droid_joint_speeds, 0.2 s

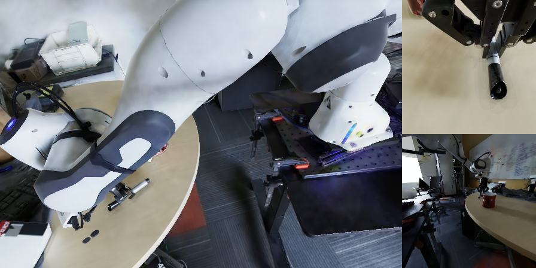R joints 41 66 -41 -77 35 113 138, 653 111 22, -21 -16 -96, -59 81 0, 15. Camera 417 458 559, 1 -71 -70, -99 9 -10

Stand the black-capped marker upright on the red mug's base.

[0.29, -0.75, -0.24, -0.95, 0.12, 0.53, -0.54, 1.00]
